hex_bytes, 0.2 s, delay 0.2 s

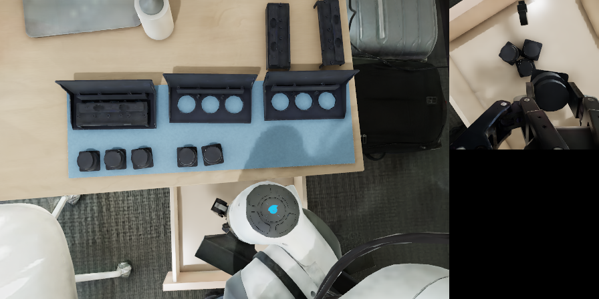R 65 814 -97, -4 99 -16, -89 4 45, 40. Camera 793, 4 100 7, 100 -4 0

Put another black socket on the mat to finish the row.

77A8B27107EE80C98AFFE
